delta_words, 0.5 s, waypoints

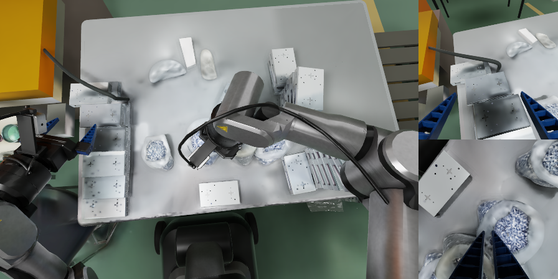R 20 645 89, -15 97 -17, -75 0 66, 11. L -362 549 138, 12 59 80, 99 2 -16, 101. Camera 754, 1 98 18, 100 -1 0

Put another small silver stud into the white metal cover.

R left 20 up 1 away 31 tipaway 14 ccw 13 tipright 9 close 1
